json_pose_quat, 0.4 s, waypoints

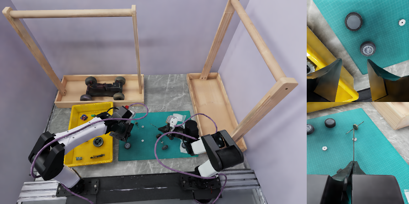R 270 -117 80, 46 87 -17, 89 -45 11, 1. L 230 94 80, 28 -14 -95, -43 -90 1, 47. Camera -156 -49 972, 57 -3 -82, -5 -100 1
{"right": {"position": [0.270, -0.117, 0.080], "rotation": [0.302, -0.632, -0.430, -0.569], "gripper": 0.001}, "left": {"position": [0.230, 0.094, 0.080], "rotation": [0.038, 0.964, -0.217, 0.152], "gripper": 0.047}}

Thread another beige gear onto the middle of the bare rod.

{"right": {"position": [0.264, -0.072, 0.086], "rotation": [0.301, -0.632, -0.419, -0.579], "gripper": 0.000}, "left": {"position": [0.273, 0.152, 0.100], "rotation": [0.028, 0.980, -0.167, 0.106]}}
